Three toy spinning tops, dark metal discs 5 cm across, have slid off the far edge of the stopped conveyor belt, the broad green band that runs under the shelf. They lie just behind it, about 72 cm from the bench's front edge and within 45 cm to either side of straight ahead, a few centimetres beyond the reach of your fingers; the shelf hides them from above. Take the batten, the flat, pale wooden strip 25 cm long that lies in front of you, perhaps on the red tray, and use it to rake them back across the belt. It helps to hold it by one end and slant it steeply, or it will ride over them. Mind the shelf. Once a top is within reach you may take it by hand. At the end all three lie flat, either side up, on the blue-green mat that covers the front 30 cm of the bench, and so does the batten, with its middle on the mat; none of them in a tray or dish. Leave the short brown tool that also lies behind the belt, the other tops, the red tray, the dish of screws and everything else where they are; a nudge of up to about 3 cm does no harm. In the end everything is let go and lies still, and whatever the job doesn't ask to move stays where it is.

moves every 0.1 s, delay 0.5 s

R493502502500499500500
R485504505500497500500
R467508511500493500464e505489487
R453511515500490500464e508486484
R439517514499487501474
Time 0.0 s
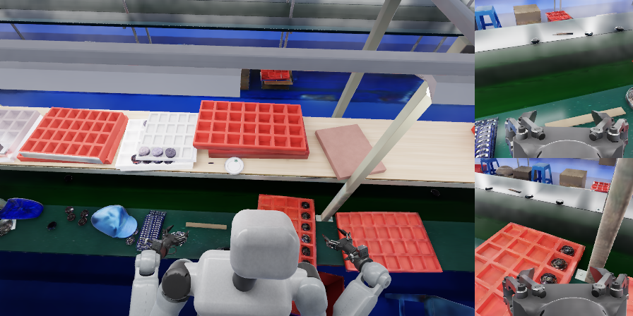C555 R624820353476559577594495533090e583799230 L429821359527559576595498468090e419774217

R434517517500487501492
R435515517500487501500e512493497
R436513517501487501500e518493500
R434517512499485500500
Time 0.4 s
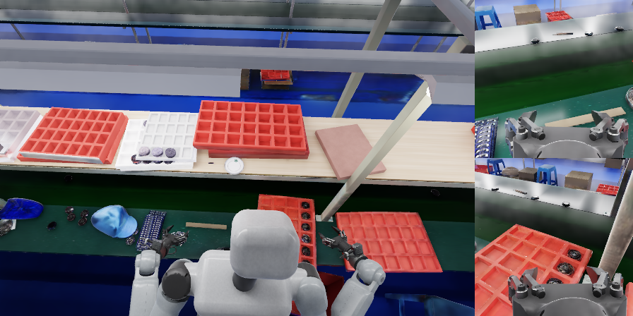C555 R613823358470558575591495540062e584798229 L429821359527559576595498468090e419774217

R430518513499485501500
R430515515501484501500
R429515514501484501500
R431517513500485501500
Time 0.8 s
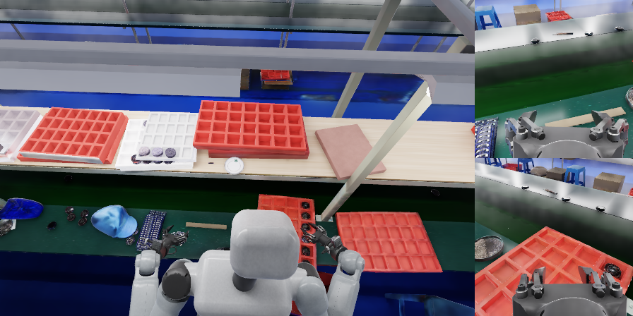C555 R587829365457558569583495556054e586797228 L429821359527559576595498468090e419774217

R430517512500484501500
R431517510500484501500
R430517510501483501500
R430518509501483501500
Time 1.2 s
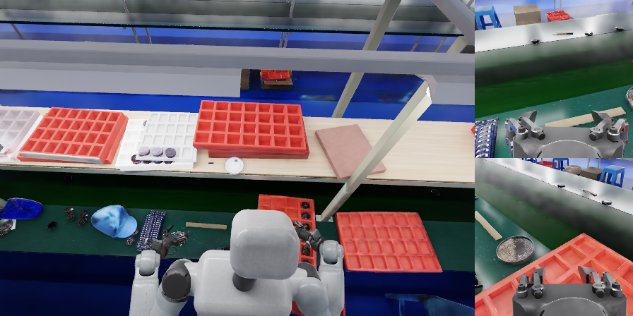C555 R560837369443558558569496572054e591799235 L429821359527559576595498468090e419774217

R431518508500483501500
R434516507500483501500e475521546
R437515507500483501500e468520545
R434515508500484503500
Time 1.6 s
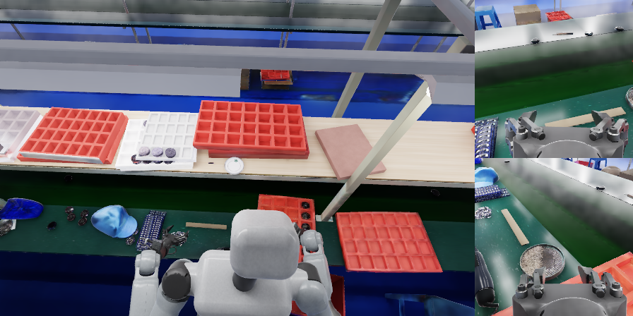C555 R531845373431557544552497586054e592805249 L429821359527559576595498468090e419774217

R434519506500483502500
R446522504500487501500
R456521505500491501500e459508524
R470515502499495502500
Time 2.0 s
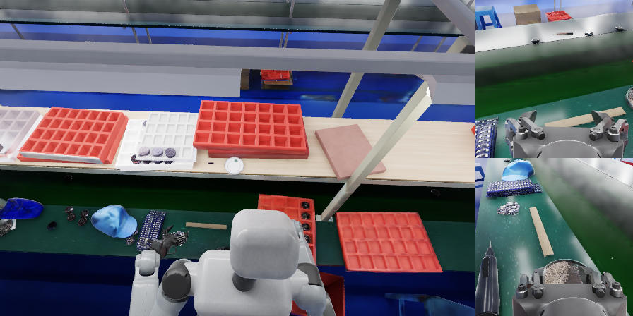C555 R506853374422558525529498596054e587812266 L429821359527559576595498468090e419774217

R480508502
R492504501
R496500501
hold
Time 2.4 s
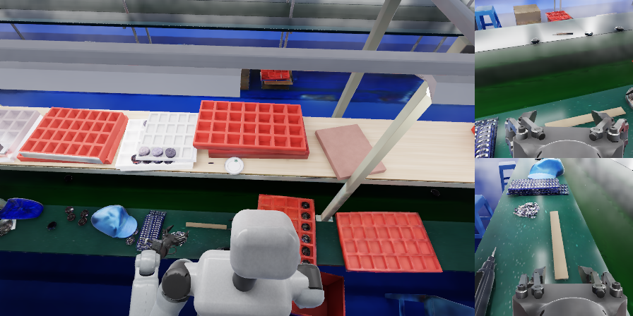C555 R485863376419557510511498599054e576816280 L429821359527559576595498468090e419774217

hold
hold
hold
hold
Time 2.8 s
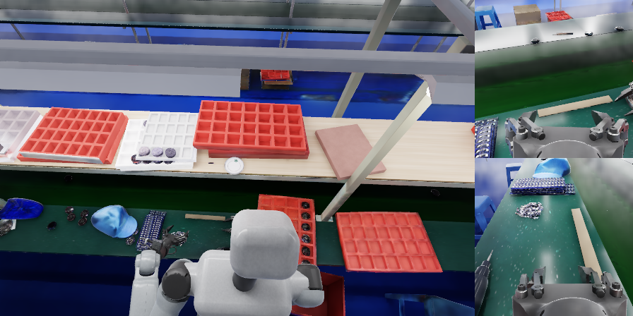C555 R480865376417556508509499600054e570817282 L429821359527559576595498468090e419774217

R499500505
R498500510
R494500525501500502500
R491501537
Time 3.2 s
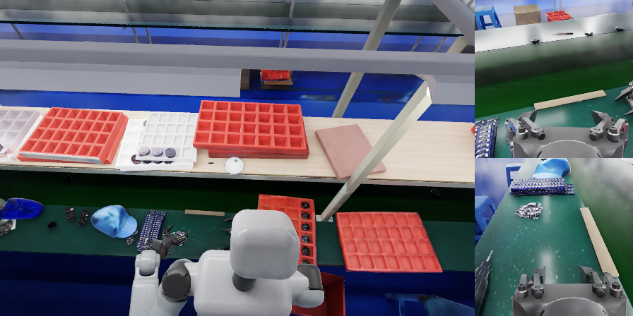C555 R480865376417556508509499600054e569817283 L429821359527559576595498468090e419774217

R490500543500500503500
R490498544500500503500e480493541
R494499533e483494529
R494497521500501502500
R498499509
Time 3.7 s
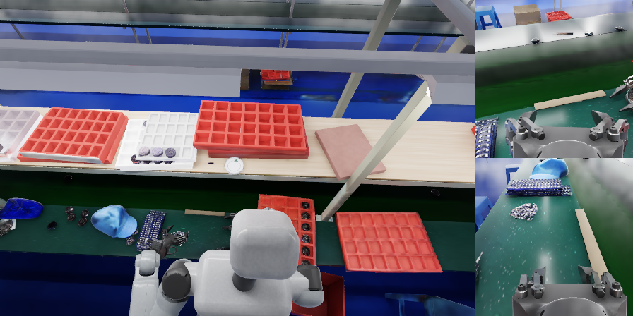C555 R478866384417555508509498600054e567817290 L429821359527559576595498468090e419774217

R500499503
hold
hold
hold
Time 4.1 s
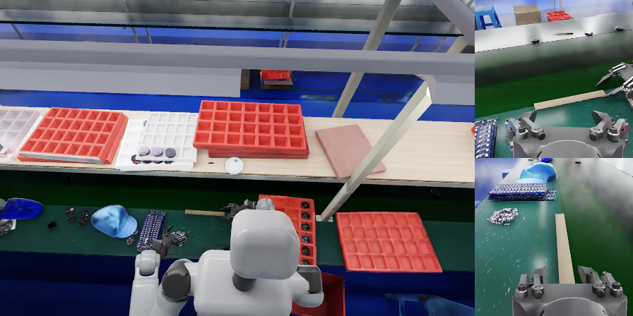C555 R474866397415552508509498600054e562815302 L429821359527559576595498468090e419774217

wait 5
R500503500
R499505501
R499506501
R499504501
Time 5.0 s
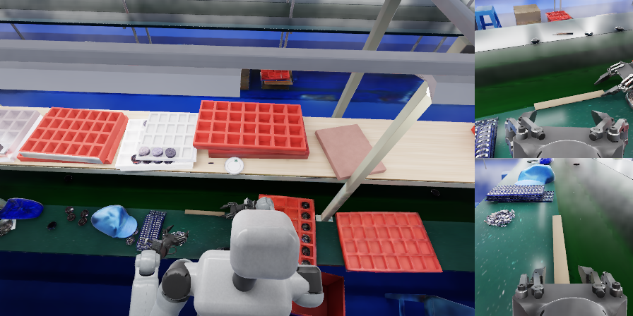C555 R474866398415552509509498600054e561815303 L429821359527559576595498468090e419774217

R500504501
R500505501
R500506500
R500504500
R500504500e494500499
R500503500e494500499
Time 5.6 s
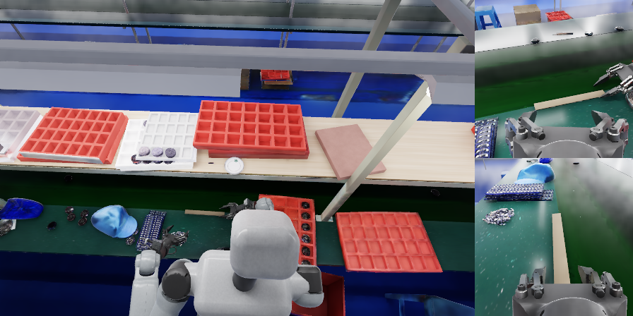C555 R474868398415552509509499600054e561814303 L429821359527559576595498468090e419774217

hold
R499502499
R500502498
hold
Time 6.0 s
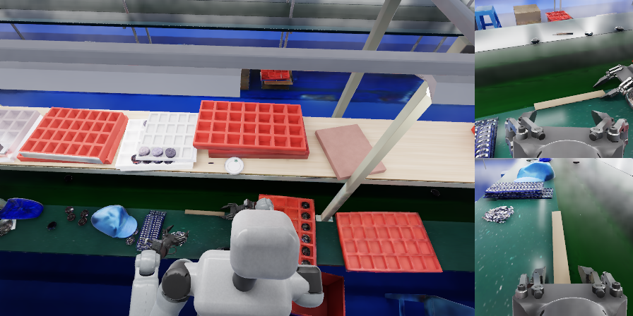C555 R474870398415552509509498600054e560814303 L429821359527559576595498468090e419774217

hold
hold
hold
R501502499500502498500
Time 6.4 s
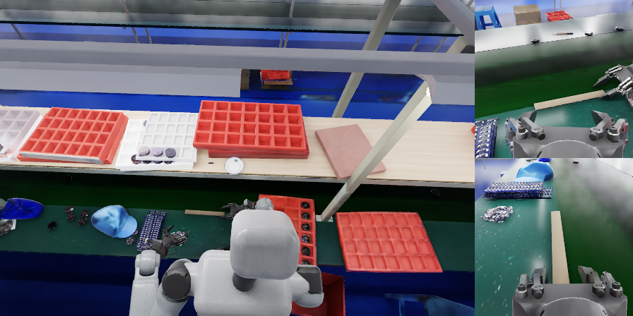C555 R474870399415552509509498600054e559814303 L429821359527559576595498468090e419774217

R502503499500504497500
R501504498500503499500
R499505498
R499503499
R499503500
R499505500
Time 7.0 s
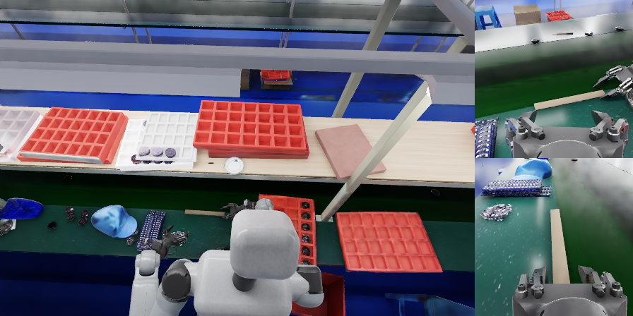C555 R475870399416554511512498599054e559815302 L429821359527559576595498468090e419774217

R500505500
R500500500
R500500500500500500500
hold
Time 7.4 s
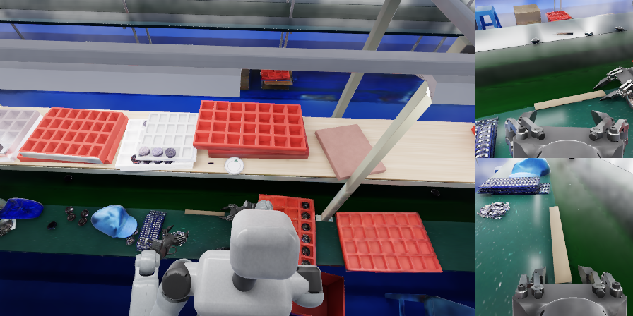C555 R475871398416554512513498599054e559815300 L429821359527559576595498468090e419774217

hold
hold
hold
R499501493500500500484
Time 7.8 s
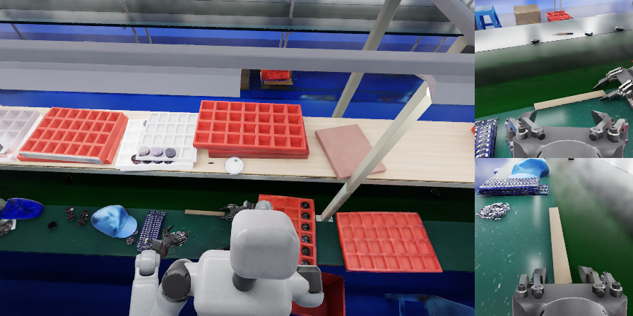C555 R474871398416553512513497599054e559815300 L429821359527559576595498468090e419774217

R499500486500500500484
R499501489500500500482
R500501496500500500489
R500500499500500500472
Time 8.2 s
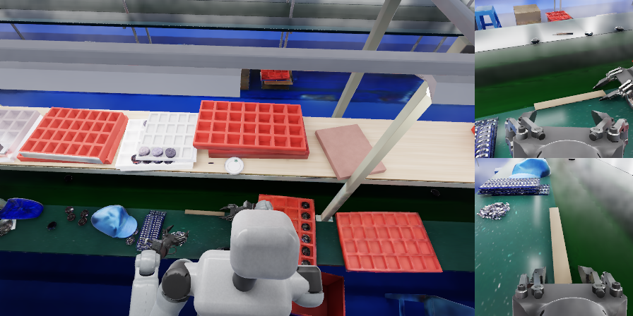C555 R474871398416553512513497599054e559815300 L429821359527559576595498468090e419774217

R500500500500500500476
R500500500500500499485
R500499500500500499485
R502496500500500500485
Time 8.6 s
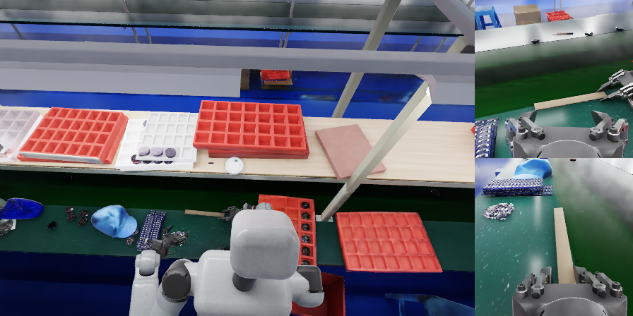C555 R474871395416553512513498599033e559816297 L429821359527559576595498468090e419774217

R503492500500501500490
R509484505500504500490
R514478509500506500490
R526475519500509500490
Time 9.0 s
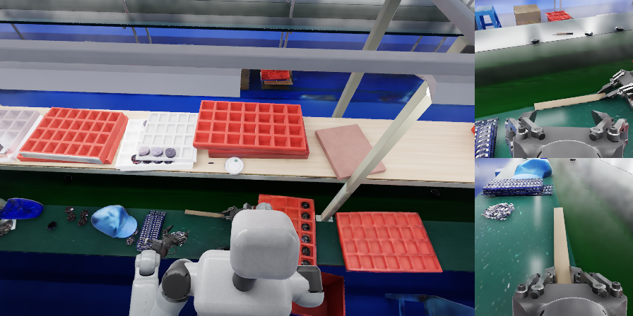C555 R474871395416553512513498599025e559816297 L429821359527559576595498468090e419774217

R535473528501511500490
R544478535501513499490e519499504
R548484539500514499490e521498507
R555490542500514498490
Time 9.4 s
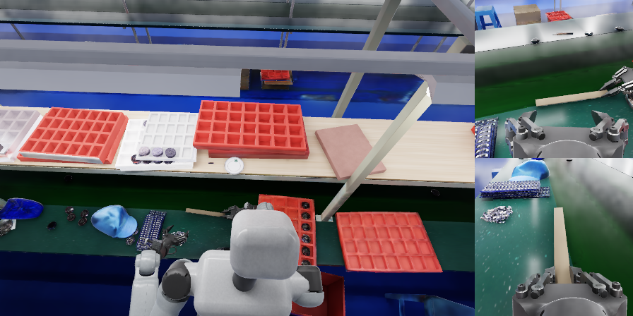C555 R477866396417553516518498598025e560816295 L429821359527559576595498468090e419774217

R558491544501515499490
R557494542500515499490
R556496538499514499490
R558494539500514499490e517495512
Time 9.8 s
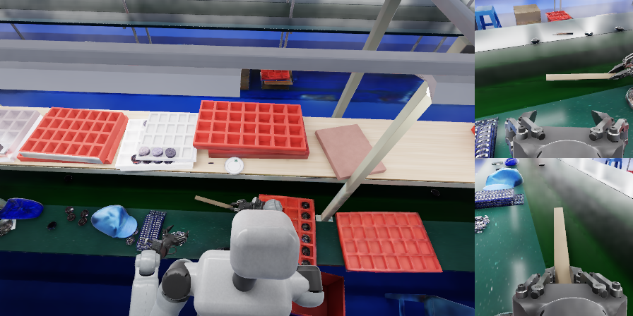C555 R493859409421554530535499594025e565816295 L429821359527559576595498468090e419774217

R563493540500515499490e519494513
R567495538500516499490
R567494537500516499490
R564494533499515500490
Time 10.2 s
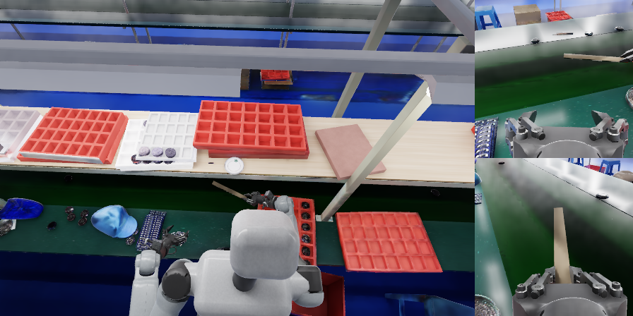C555 R516858425430556545553498585025e570815299 L429821359527559576595498468090e419774217

R563493532500514500490
R566493531500515500490e519490516
R569494531499515500490e520488517
R570495528499514499490
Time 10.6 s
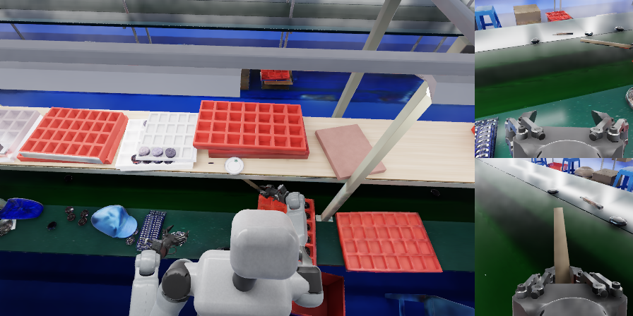C555 R542857440443557559570498571025e576813304 L429821359527559576595498468090e419774217

R567494526500514499490
R563498524500513500490
R561503524499513500490
R547506522500510500490
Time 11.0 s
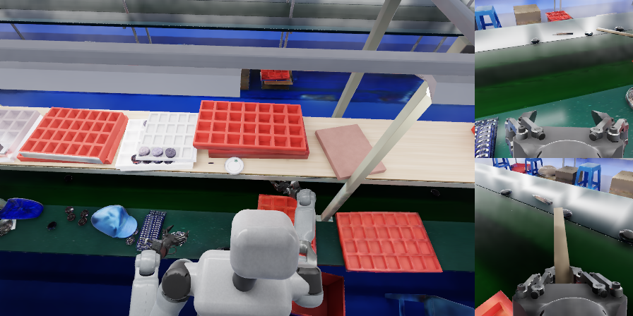C555 R568856452456558568583499555025e581809310 L429821359527559576595498468090e419774217

R532507519500506500490
R517508513500503501490
R510504511
R504500507
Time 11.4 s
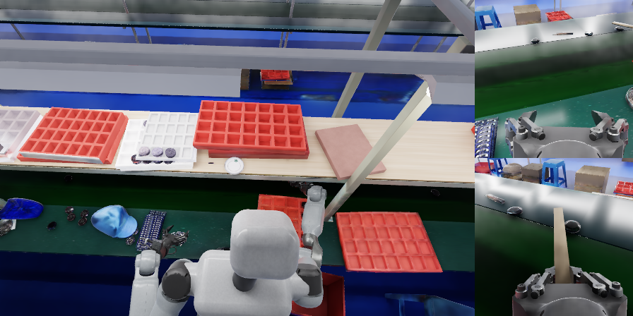C555 R594858461470560575593499538025e586805317 L429821359527559576595498468090e419774217

R502497504
R500496503
R500497502
R500496502
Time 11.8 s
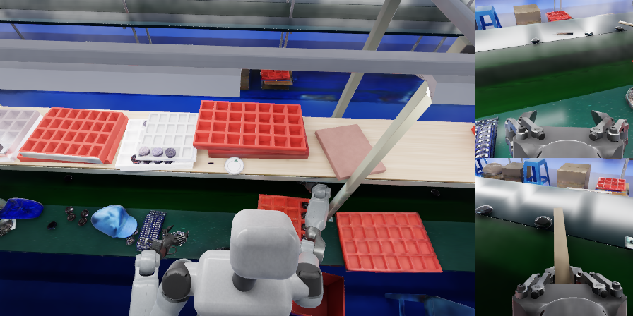C555 R603862466474560576594499533025e588800323 L429821359527559576595498468090e419774217

R500496502
R500497502
R500498501
hold
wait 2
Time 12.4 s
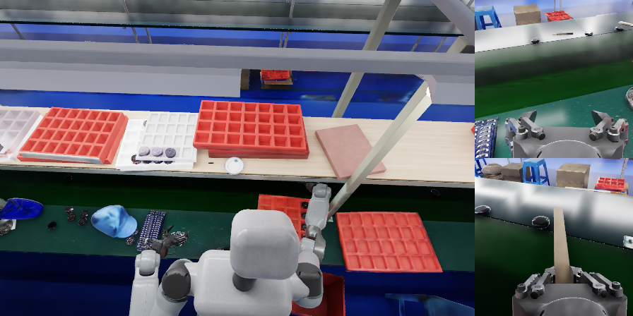C555 R603861467474559576594499533025e588800325 L429821359527559576595498468090e419774217

hold
R500503500
R501506499
R501511499
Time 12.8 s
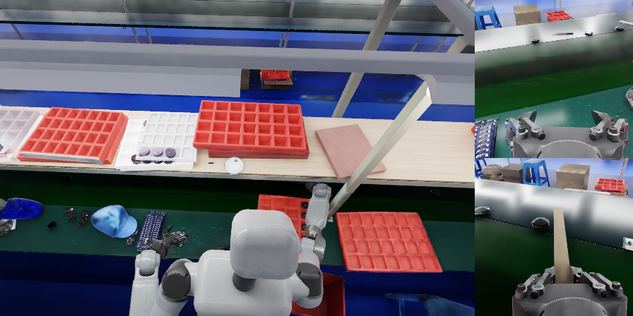C555 R604861467474559576594499533025e588799325 L429821359527559576595498468090e419774217

R501513499
R497513497
R494511497
R490508496499498500490
R489506495499496500490
R490504496500495500490
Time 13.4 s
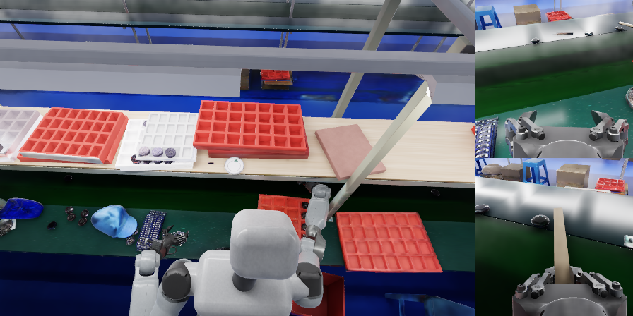C555 R604864467474559576594499533025e588799325 L429821359527559576595498468090e419774217

R492504497500494499490
R493503497499494499490
R493501498499494500490
R493501498500493500490
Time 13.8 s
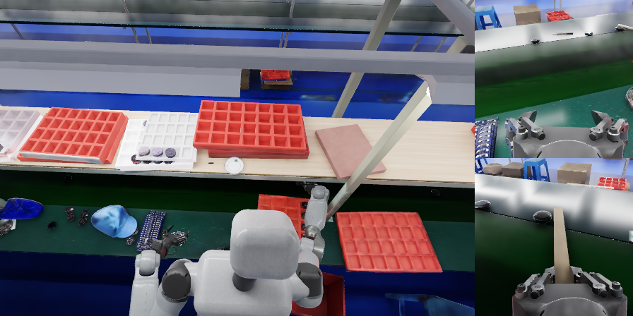C555 R601866466472559576594499535025e588799325 L429821359527559576595498468090e419774217

R493501498500493499490
R493501498500493499490
R491500497500493500490
R492501496499493500490
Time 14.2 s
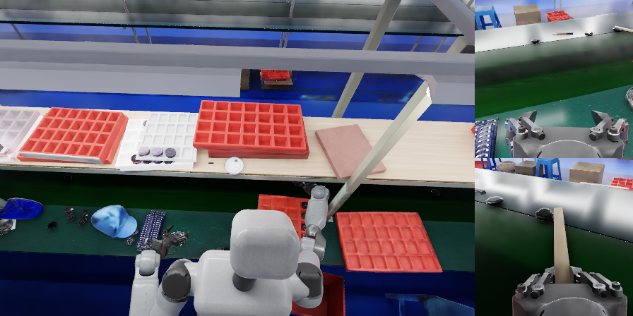C555 R597867465466559573590499543025e589798326 L429821359527559576595498468090e419774217

R491501496499493499490
R490500495500493499490
R488500494500492500490
R486502491499492500490
